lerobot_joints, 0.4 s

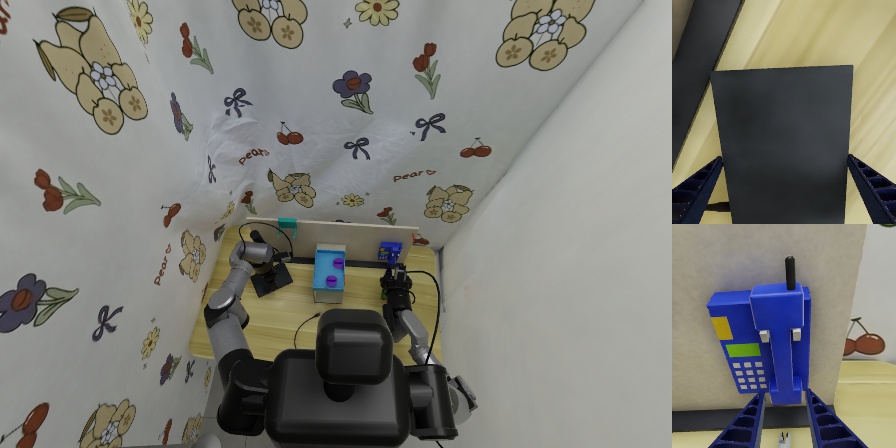R joints -7 -31 26 -106 36 36 -20, 507 -233 144, 97 -2 -25, -3 -100 -4, 34. L joints -62 41 -52 -42 77 68 143, 489 276 32, 8 -15 -98, -89 -46 0, 103. Camera -82 22 1413, 52 -1 -85, 2 -100 2
{"right_j1.pos": -7.4, "right_j2.pos": -30.7, "right_j3.pos": 26.2, "right_j4.pos": -106.4, "right_j5.pos": 36.5, "right_j6.pos": 36.3, "right_j7.pos": -19.8, "right_grip.pos": 33, "left_j1.pos": -62.2, "left_j2.pos": 41.3, "left_j3.pos": -51.9, "left_j4.pos": -41.6, "left_j5.pos": 77.2, "left_j6.pos": 67.7, "left_j7.pos": 143.4, "left_grip.pos": 100}

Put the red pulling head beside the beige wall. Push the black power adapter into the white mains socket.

{"right_j1.pos": -9.5, "right_j2.pos": -34.3, "right_j3.pos": 29.5, "right_j4.pos": -113.4, "right_j5.pos": 21.8, "right_j6.pos": 50.4, "right_j7.pos": -27.4, "right_grip.pos": 33, "left_j1.pos": -54.9, "left_j2.pos": 53.8, "left_j3.pos": -50.0, "left_j4.pos": -65.8, "left_j5.pos": 76.5, "left_j6.pos": 66.5, "left_j7.pos": 128.3, "left_grip.pos": 100}
